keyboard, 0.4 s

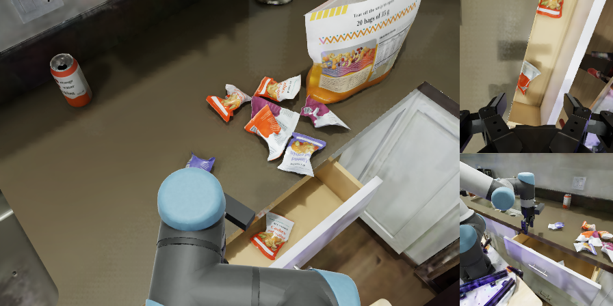R -47 697 190, 0 100 0, 82 0 -57, 75. Camera 746, 0 85 52, 100 1 0

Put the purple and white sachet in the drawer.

> a2 r8 w22 q2
